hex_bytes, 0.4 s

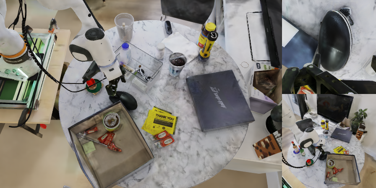R -107 876 468, 19 97 -15, 36 8 93, 88. Camera 974, 0 89 45, 100 0 0

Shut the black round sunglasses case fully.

8537E886F7FE75880E009
